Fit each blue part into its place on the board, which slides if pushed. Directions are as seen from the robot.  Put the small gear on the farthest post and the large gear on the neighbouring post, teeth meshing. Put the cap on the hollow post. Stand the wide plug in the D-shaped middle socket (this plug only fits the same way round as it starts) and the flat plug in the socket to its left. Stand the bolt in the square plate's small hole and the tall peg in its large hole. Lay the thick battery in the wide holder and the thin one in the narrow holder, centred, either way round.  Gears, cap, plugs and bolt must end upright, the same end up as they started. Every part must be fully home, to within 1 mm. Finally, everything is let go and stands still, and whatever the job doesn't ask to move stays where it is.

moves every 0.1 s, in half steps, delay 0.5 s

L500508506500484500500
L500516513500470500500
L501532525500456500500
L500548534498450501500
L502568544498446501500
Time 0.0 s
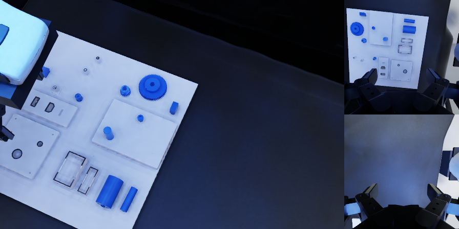C567 R570624258499600497468497405085e532538149 L452622303502600501471501404085e414538191

L505582552496446500500
L507590557496446500500
L507594559496446500500
L507574547496460500500
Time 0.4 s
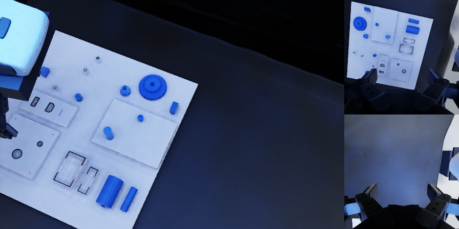C567 R570624258499600497468497405085e532538149 L452624307502600502489502401085e417536194

L507572547496460500500
L509570552497456499500
L509554546499464498500
L510562550497462499500
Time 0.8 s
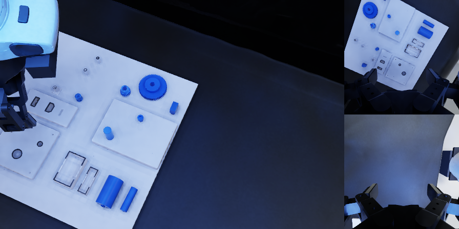C567 R570624258499600497468497405085e532538149 L451636315501600502514501401085e422533204

L510568554497458499500
L509558546497464499500
L509566552497462499500
L509572557497458499500
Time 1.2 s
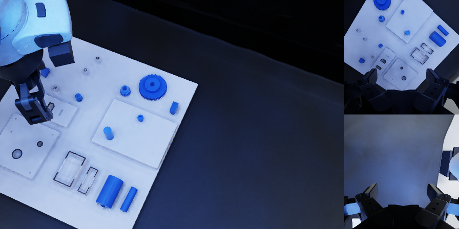C567 R570624258499600497468497405085e532538149 L451644321501600501532501405085e425530215

L508560548497466499500
L506566551496462501500
L505568554498460501500
L504556545498466501500
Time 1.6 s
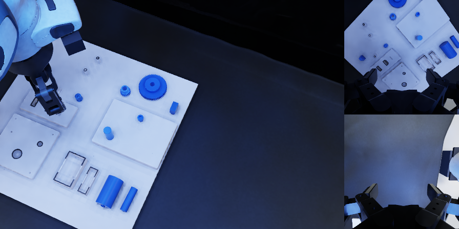C567 R570624258499600497468497405085e532538149 L452652327501600501549501413085e428530226

L504556544499466503500
L503552542499464503500
L501544538499468503500
L502542533499466503500
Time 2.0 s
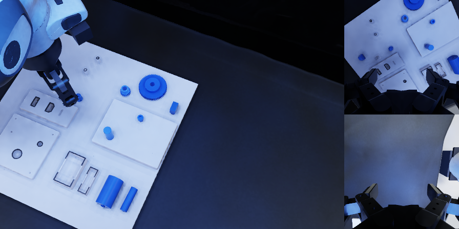C567 R570624258499600497468497405085e532538149 L452660333502600501564499423085e429531237

L499540530499468503500
L499538526499468503500
L498534522499476503500
L496532519499472503500
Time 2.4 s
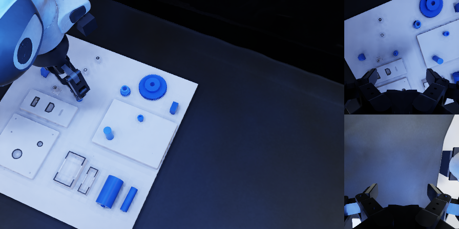C567 R570624258499600497468497405085e532538149 L453666337502600500576499435085e430533245

L495532515499468503500
L494530513501466502500
L493528511501476502500
L495526508501486504500
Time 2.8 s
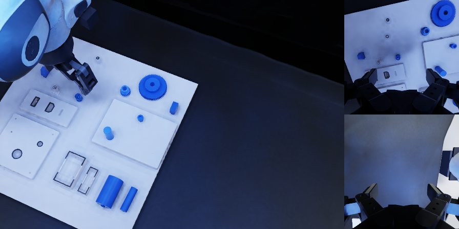C567 R570624258499600497468497405085e532538149 L453670340501600499585498447085e431534250

L495520508501494504500
L497516508
L497512508
L497510508
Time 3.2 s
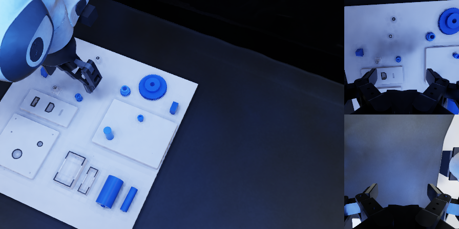C567 R570624258499600497468497405085e532538149 L453672340502600499591498458085e431535253

L497510508
L498510505
L500508504
L501506502
